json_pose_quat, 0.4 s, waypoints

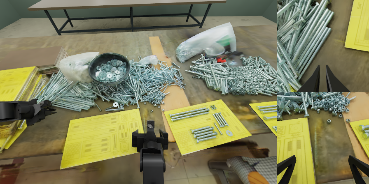R 435 -249 54, 76 -3 -64, -2 -100 2, 99. L 526 226 85, 46 -27 -84, -86 -35 -36, 11. Camera 287 -205 557, 60 1 -80, 0 -100 -1
{"right": {"position": [0.435, -0.249, 0.054], "rotation": [0.016, 0.907, -0.005, 0.421], "gripper": 0.099}, "left": {"position": [0.526, 0.226, 0.085], "rotation": [0.028, -0.774, 0.569, -0.279], "gripper": 0.011}}

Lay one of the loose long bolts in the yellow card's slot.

{"left": {"position": [0.557, 0.234, 0.080], "rotation": [0.040, -0.688, 0.712, -0.136], "gripper": 0.012}}
